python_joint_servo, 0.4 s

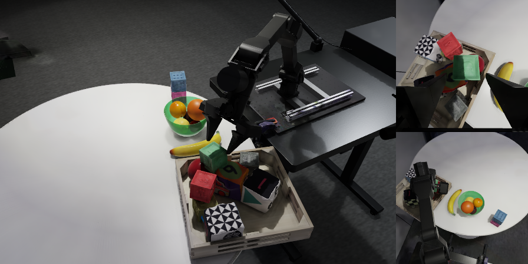R joints 29 123 117 -50 3 20, 483 257 138, 50 22 -83, 17 -97 -15, 77. Camera 822 775 741, -35 -65 -67, -88 47 0
arm.servo_j([0.506, 2.155, 2.038, -0.871, 0.055, 0.357])
arm.gripper.move(0.077)

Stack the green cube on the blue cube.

arm.servo_j([0.503, 2.210, 2.048, -0.826, 0.050, 0.354])
arm.gripper.move(0.076)
